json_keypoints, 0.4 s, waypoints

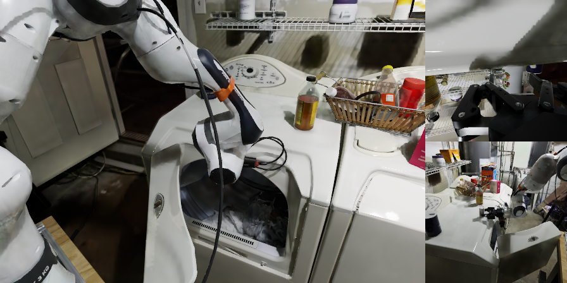R 723 30 39, 88 48 0, -48 88 0, 75. Camera 38 -449 452, 63 57 -52, 65 -76 -3
{"arm": {"points": [617.7, -26.9, 39.6, 745.8, -11.5, 39.3, 700.8, 71.8, 39.5]}}

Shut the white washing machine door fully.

{"arm": {"points": [537.4, -54.6, 79.2, 663.6, -35.1, 60.7, 615.6, 46.8, 63.9]}}
